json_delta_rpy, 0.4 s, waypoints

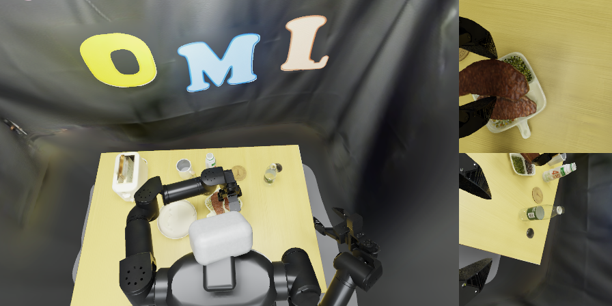R 270 -442 247, 77 31 -56, 37 -93 -1, 92. L 404 -41 103, 1 -1 -100, -19 98 -1, 63. Camera -26 -30 1389, 47 -2 -88, -5 -100 -1

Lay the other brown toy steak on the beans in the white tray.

{"left": {"position": {"x": -1.1, "y": 0.0, "z": -27.9}, "rotation": {"roll": 0.1, "pitch": 0.2, "yaw": -0.1}, "grip": 0.52}}
